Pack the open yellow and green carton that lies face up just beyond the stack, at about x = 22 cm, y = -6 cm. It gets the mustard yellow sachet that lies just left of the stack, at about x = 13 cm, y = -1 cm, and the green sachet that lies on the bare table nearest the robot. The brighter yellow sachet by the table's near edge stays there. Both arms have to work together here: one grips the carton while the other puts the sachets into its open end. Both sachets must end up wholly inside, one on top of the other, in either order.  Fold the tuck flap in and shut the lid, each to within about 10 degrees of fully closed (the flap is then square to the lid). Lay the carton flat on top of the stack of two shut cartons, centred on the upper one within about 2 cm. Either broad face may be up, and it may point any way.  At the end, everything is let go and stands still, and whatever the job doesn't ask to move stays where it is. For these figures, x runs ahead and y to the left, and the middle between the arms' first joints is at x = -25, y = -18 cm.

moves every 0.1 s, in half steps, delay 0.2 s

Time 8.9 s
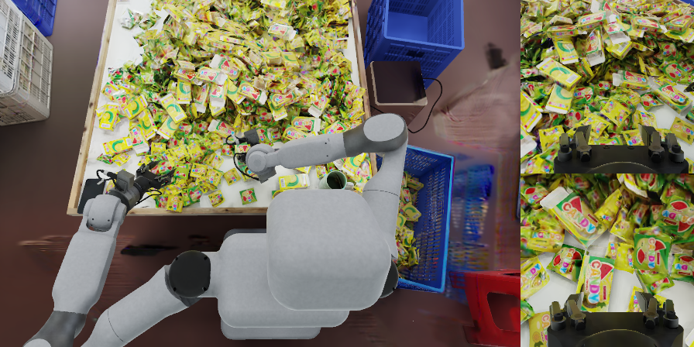C572 R494790369487591540595500530069e587689337 L426756342531567568591501458063e391689203

R490506503500508500500 L521512510
R490508503500508500500 L517512510
R490510499 L515512508498502502500
R492508501500506500500 L517510508
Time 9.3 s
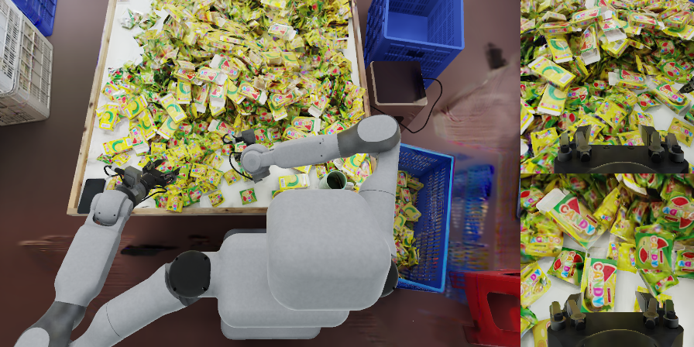C572 R492792369489591540597500524069e584692337 L430759345531568567590500457063e388689207

R492506501500506500500 L515508508
R492508501 L513508506498502500500
R494506503500504502500 L513506506
R494506501500504502500 L510506505
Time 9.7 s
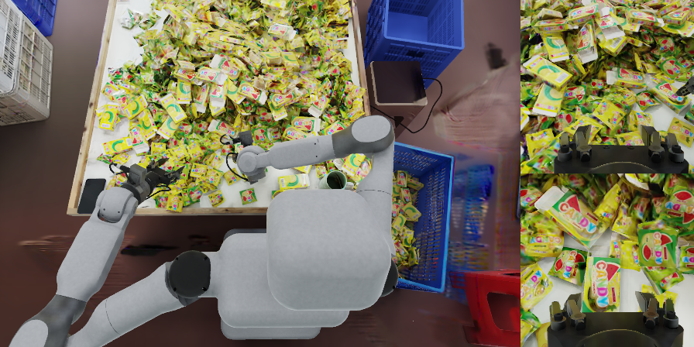C572 R490794369491591540598500521069e581694338 L432761346531569565590501456063e386690211

R494504501500504500500 L508508503498500500500
R496504502 L510506505
R496504502500504500500 L510506505498502500500
R496504502 L510506503
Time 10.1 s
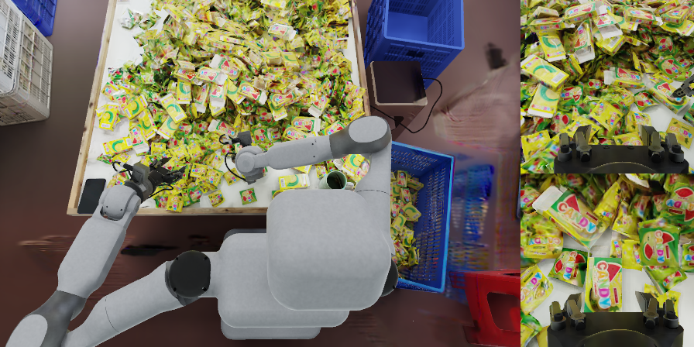C572 R490795369492591541598501519069e579695338 L434762347531569565590501456063e385690213

R494504499498504500500 L506508503
R496504500 L506508505
R494504501500504502500 L508506505498500500500
R494504501 L508506505
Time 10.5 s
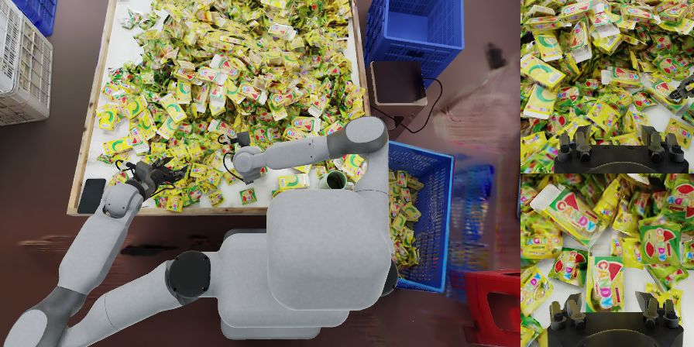C572 R489796369493591540599500517069e578696338 L435763348532570564589500455063e384690215

R494504501500504500500 L508506505
R496502504 L508506505498502500500
R496502502 L506502503
L500500502
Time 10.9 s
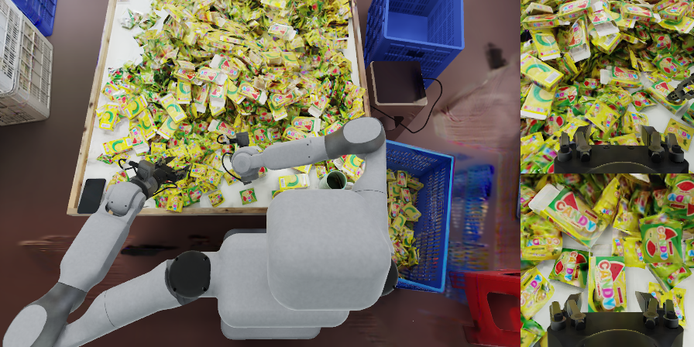C572 R488797369494591540599500514069e576697338 L437764349532571563589500455063e383690217

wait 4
R498504500
R498508500
R500512500
R502512500
